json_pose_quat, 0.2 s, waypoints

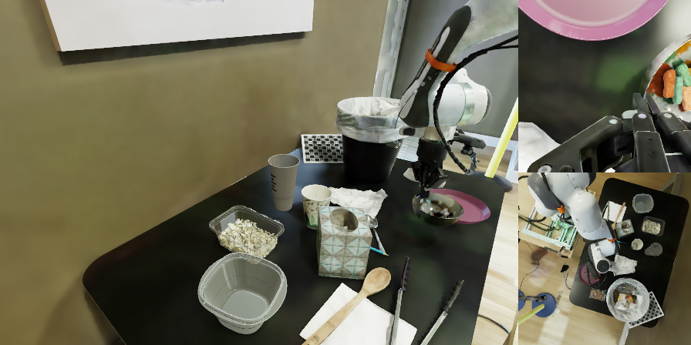R 365 -245 94, -9 6 -99, -77 63 10, 4. Camera 186 594 553, 64 -61 -46, -70 -72 -3
{"arm": {"position": [0.365, -0.245, 0.094], "rotation": [0.028, 0.430, -0.901, -0.044], "gripper": 0.004}}

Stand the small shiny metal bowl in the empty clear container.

{"arm": {"position": [0.381, -0.157, 0.163], "rotation": [0.024, 0.437, -0.898, -0.048], "gripper": 0.000}}
